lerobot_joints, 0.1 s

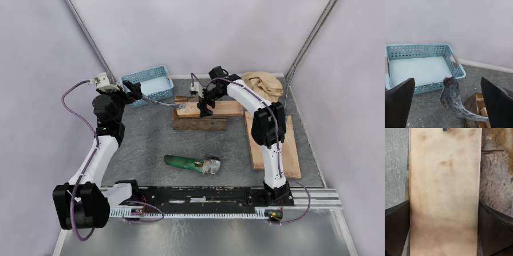R joints 26 129 115 -52 -39 -55, 421 -4 117, 0 71 -71, 100 0 0, 81. L joints 3 65 44 24 4 -16, 403 306 309, 100 -1 4, -2 -96 29, 86. Camera -113 13 855, 49 3 -87, 1 -100 -3
{"right_j1.pos": 25.6, "right_j2.pos": 129.0, "right_j3.pos": 114.8, "right_j4.pos": -51.8, "right_j5.pos": -38.7, "right_j6.pos": -55.3, "right_grip.pos": 93, "left_j1.pos": 3.4, "left_j2.pos": 65.2, "left_j3.pos": 43.5, "left_j4.pos": 24.4, "left_j5.pos": 3.6, "left_j6.pos": -16.2, "left_grip.pos": 100}

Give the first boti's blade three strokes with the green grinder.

{"right_j1.pos": 25.6, "right_j2.pos": 130.3, "right_j3.pos": 115.1, "right_j4.pos": -52.7, "right_j5.pos": -37.3, "right_j6.pos": -55.3, "right_grip.pos": 46, "left_j1.pos": 2.3, "left_j2.pos": 61.5, "left_j3.pos": 40.7, "left_j4.pos": 20.0, "left_j5.pos": 2.1, "left_j6.pos": -14.3, "left_grip.pos": 100}
